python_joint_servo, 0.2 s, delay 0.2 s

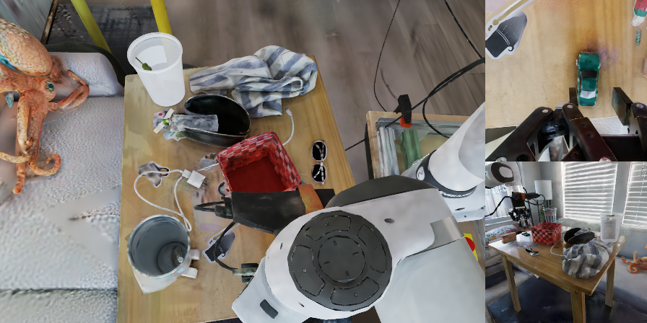R joints -39 -24 72 -130 18 119 -75, 403 272 70, 2 -12 -99, -99 -11 -1, 41. Camera 461 357 649, 3 -45 -89, -100 -7 0
arm.servo_j([-0.685, -0.411, 1.248, -2.261, 0.322, 2.074, -1.303])
arm.gripper.move(0.041)

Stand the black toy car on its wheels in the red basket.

arm.servo_j([-0.779, -0.341, 1.368, -2.338, 0.324, 2.213, -1.291])
arm.gripper.move(0.042)
